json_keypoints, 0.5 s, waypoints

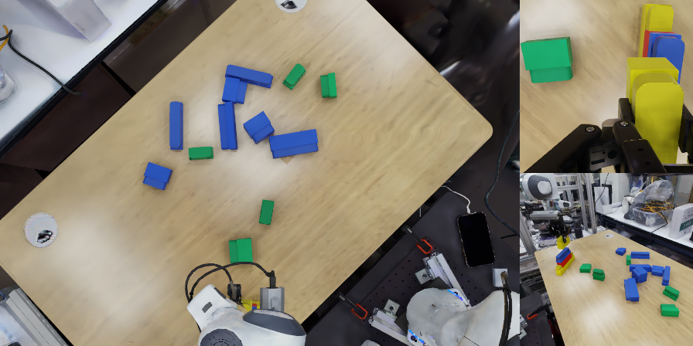R 396 316 205, -3 -1 -100, -69 72 1, 31. Camera 520 119 1339, 5 -5 -100, -71 -70 0
{"arm": {"points": [399.2, 317.3, 324.5, 413.5, 297.9, 204.3, 378.5, 334.4, 204.9]}}

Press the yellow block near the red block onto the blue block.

{"arm": {"points": [364.4, 331.7, 273.6, 371.1, 323.4, 153.7, 357.6, 338.7, 153.6]}}
